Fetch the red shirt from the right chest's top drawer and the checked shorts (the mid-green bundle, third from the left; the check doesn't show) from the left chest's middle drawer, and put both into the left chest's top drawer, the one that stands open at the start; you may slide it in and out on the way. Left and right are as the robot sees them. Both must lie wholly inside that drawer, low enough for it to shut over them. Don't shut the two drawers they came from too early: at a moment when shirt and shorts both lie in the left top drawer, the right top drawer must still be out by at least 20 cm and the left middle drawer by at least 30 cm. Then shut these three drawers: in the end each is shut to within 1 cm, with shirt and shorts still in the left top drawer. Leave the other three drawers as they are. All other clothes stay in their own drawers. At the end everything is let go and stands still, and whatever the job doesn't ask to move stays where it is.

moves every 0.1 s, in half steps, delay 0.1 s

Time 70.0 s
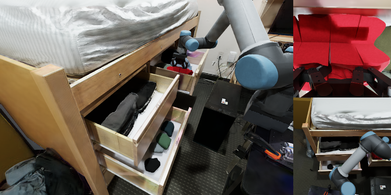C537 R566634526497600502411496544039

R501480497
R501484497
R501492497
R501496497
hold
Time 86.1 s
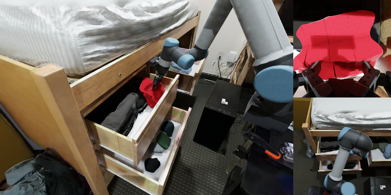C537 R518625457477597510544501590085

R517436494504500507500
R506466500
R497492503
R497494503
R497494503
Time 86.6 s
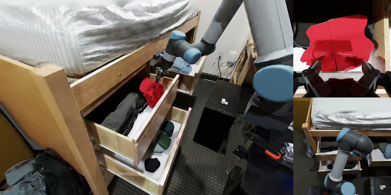C537 R520618456475596512544501590085

R497494503
R498496501
hold
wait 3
R527474472
R552448442
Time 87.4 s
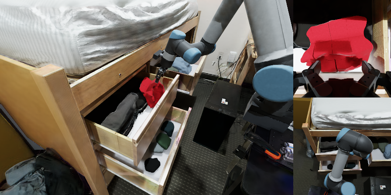C537 R520617456474596512544501590085

R573428421499500498500
R571428421
R571428423
R573428423499500498500
R573428423499500496500
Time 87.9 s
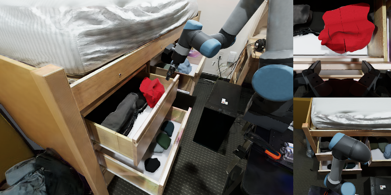C537 R537600437475596512544500590085

R574430420
R549456450
R522482478
hold
hold
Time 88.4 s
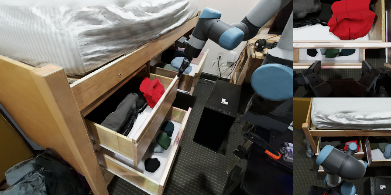C537 R546591427477597512544500590085

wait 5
R498508501
R491524499
R484548495
R475570489
R472590480501500502500
R471602470503500503500
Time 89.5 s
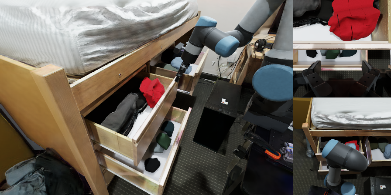C537 R542602426476596512544500590085

R476608460
R483606451501500504500
R492602446
R498590444501500504500
R501574447
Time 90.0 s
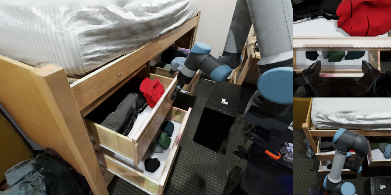C537 R539623417474596513544500590085

R504556454
R505534471501500502500
R504516486
R501504496
hold
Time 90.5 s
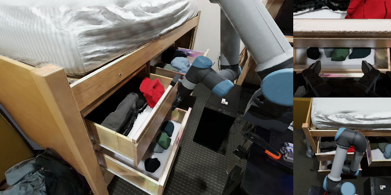C537 R539633410472595514544500590085

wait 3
R491500505
R482500508
R473500513
R473498513
R472498516
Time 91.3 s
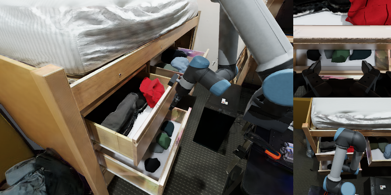C537 R536633411473595513544500590085

R473496515
R472496516
R472496516
R471496514
R471496514
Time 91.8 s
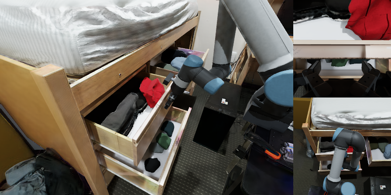C537 R531633414473595513544500590085

R471494514
R470494517
R470494517
R470494517
R473494515
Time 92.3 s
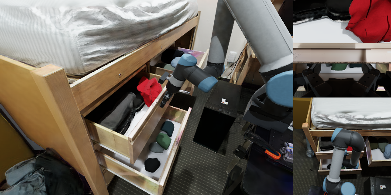C537 R524634417473595513544500590085

R477494512
R482494510
R484494508
R511480496
R537464483
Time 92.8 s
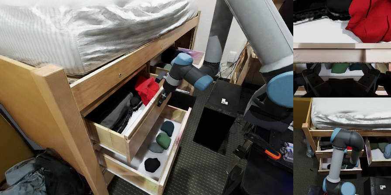C537 R522633418473595513544500590085

R554452473
R554452473
R533468485
R515484495
R497496505
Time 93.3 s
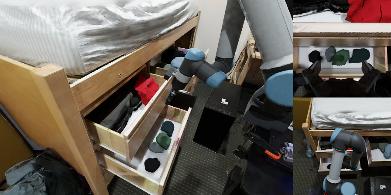C537 R532626413473595513544500590085

R499496503
R499498503
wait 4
R501508502
R507532502
R516568499499500496500
R529600492
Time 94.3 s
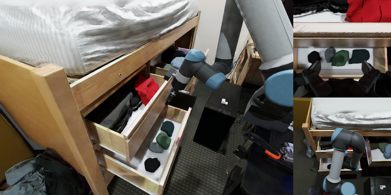C537 R532629414472595514544500590085

R537618485498500494500
R547622478496500495500
R548612473496500495500
R545592472496500495500
R531560479
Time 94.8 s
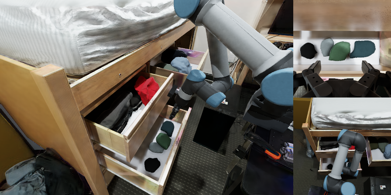C537 R542655409476596512544500590085

R517530488
R508510497
R502504499
hold
R501504497
R503502497
R502502499
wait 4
R493518504
R475562513503500503500
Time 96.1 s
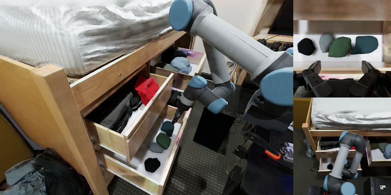C537 R543659408477597511544500590085

R456620521504500505500
R448664520505500509500
R452678514503500509500
R465662501503500508500
R478612497
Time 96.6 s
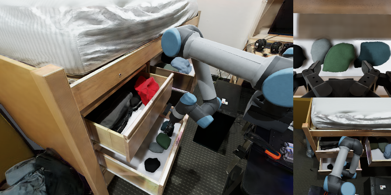C537 R534688412472595514544500590085

R490552495
R497512497
hold
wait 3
R498512501
R496524501
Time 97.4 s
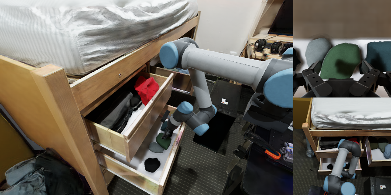C537 R532698411471595514544500590085

R496528501
R498528501
R498530501
R498528501
R498530501
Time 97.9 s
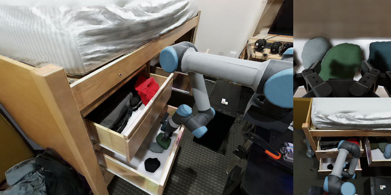C537 R531705412471594514544500590085

R498530501499500496500
R498528501
R500526500496500495500
R502528499496500495500
R502524499496500495500
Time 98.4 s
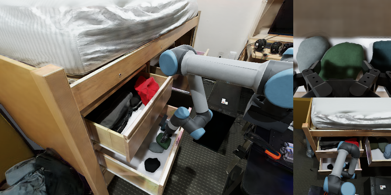C537 R531711412473595513544500590085

R502522499497500492500
R502522499497500491500
R502524499496500489500
R500514500496500495500
R499510503495500491500
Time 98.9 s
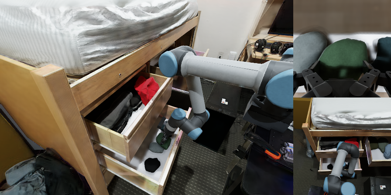C537 R532715411479597510544500590085

R499510503494500487500
R499514503492500484500
R497512503493500485500
R496508506494500489500
R496506506498500494500
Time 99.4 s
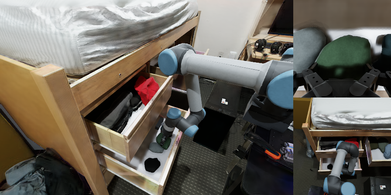C537 R532719411490599504544500590085

R496506506
R496506506
R497508503
R499508503
R498508501
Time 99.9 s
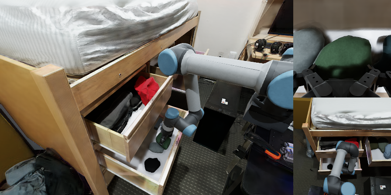C537 R531720412490599505544500590085

R500506500
R502506499
R502508499
R502508499
R502508499
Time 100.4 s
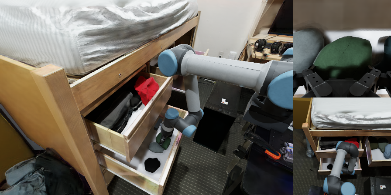C537 R531721412490599505544500590085

R504508499
R504510499
R504510499
R504508499
R504508499
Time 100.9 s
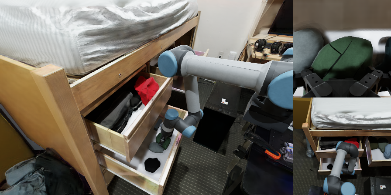C537 R531722412490599505544500590085

R504508499
R504510499
R504508499
R504506499499500498460
R504504499499500498460
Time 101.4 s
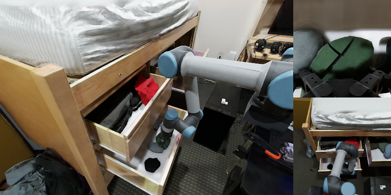C537 R531723412490599505544500590085

R504504499499500498460
R502504499500500500460
R502502499500500500460
R502502499500500500460
R502500499500500500460
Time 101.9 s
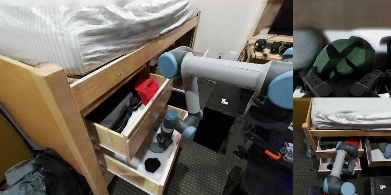C537 R532723412491599505544500590067

hold
hold
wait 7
R500490500
R500480500
R498474501
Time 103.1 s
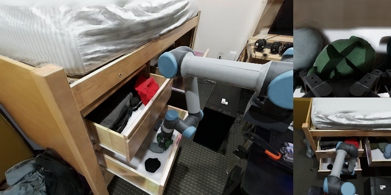C537 R532723411491599505544500590067

R497472503
R493468504507500515490
R491462505513500527490
R491462505514500529490
R495464504510500522490
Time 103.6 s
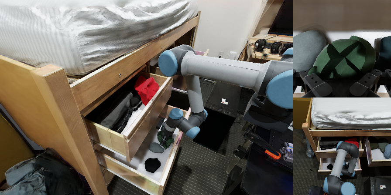C537 R532716411481598509544500590066

R497464503506500513490
R499464503505500509490
R500464500504500507490
R498460501504500507490
R498456501502500506490
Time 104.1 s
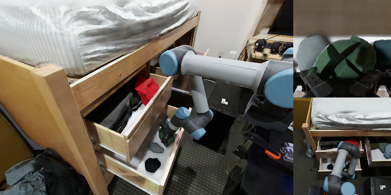C537 R532709411472595514544500590065

R499454503
R497468505
R496482506
R494494506
R493494504
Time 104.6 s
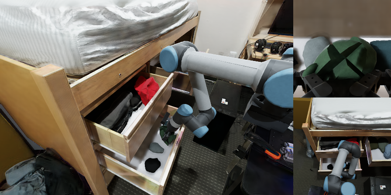C537 R533703411471595514544501590065

R494494506
R494494506
R495496504
hold
hold
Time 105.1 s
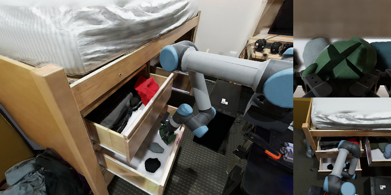C537 R532702412470594514544500590065

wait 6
R504472499503500501490
R507442496504500505490
R511416494504500505490
R511412494502500506490
R510400492
R508388491
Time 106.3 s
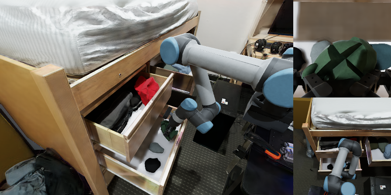C537 R534686410467593516544500590064

R504378488499500498490
R503376489
R501374485499500496490
R501374485
R499374484
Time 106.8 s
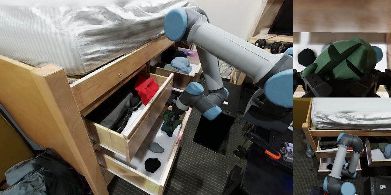C537 R534657407469594515544500590064

R497376484
R494376481
R494376481
R494376481
R494376481
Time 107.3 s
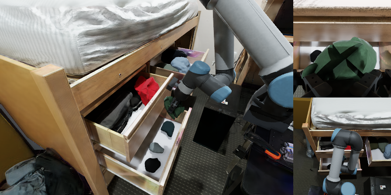C537 R533629404469594515544500590064

R479382488
R465386495
R434404512
R415418522
R399432532
